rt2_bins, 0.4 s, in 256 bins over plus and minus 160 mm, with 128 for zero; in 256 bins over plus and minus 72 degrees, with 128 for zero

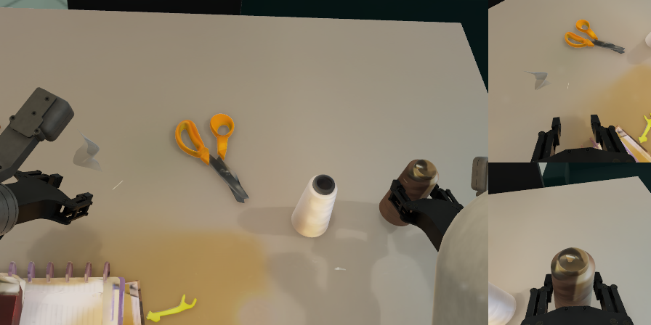R 489 -183 90, 93 9 -36, 5 -99 -11, 51. L 447 302 153, 59 -42 -69, -57 -82 0, 41. Camera -1 194 854, 57 -13 -81, -8 -99 11

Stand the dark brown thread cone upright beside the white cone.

0 125 130 120 121 123 134 118 128 128 128 128 128 128 108
